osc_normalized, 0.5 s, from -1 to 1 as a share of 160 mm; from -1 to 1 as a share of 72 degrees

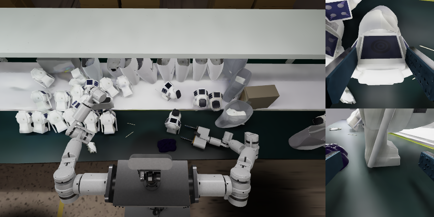R 436 -210 44, 35 93 -9, 94 -35 0, 93. L 544 384 163, 6 -1 -100, 10 -100 1, 56. Camera -108 -45 1406, 48 0 -88, 1 -100 0

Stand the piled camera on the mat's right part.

[-0.088, -0.018, 0.066, 0.003, -0.003, 0.000, -0.99, -0.031, -0.054, 0.083, 0.000, -0.001, 0.000, 0.18]
